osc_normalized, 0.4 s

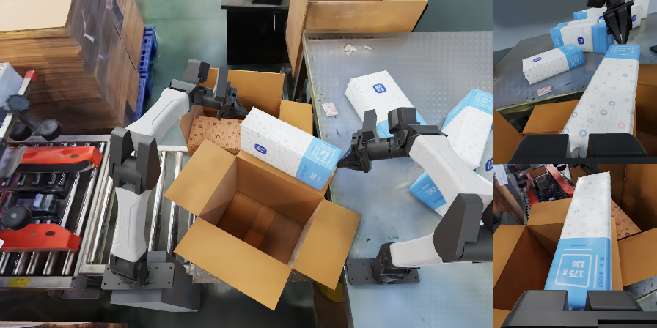R 278 -240 461, 19 82 -54, 90 -36 -23, 0. L 463 38 475, -4 -95 -32, -98 10 -18, 0. Camera -122 46 1212, 48 -1 -88, -2 -100 0

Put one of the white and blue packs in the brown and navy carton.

[0.017, 0.068, 0.072, 0.085, -0.068, 0.053, 1.00, -0.070, -0.032, 0.046, -0.054, 0.033, -0.066, 1.00]
